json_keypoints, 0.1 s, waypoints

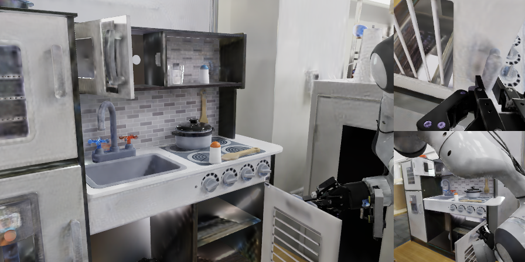R 533 -281 -126, 61 77 -18, -2 25 97, 20. Camera -2 473 273, 81 -55 -21, -56 -83 0
{"arm": {"points": [460.8, -374.3, -103.5, 533.8, -286.4, -145.3, 533.1, -276.5, -106.2]}}

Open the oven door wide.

{"arm": {"points": [465.4, -376.6, -103.8, 539.3, -292.7, -158.7, 538.1, -275.9, -94.5]}}
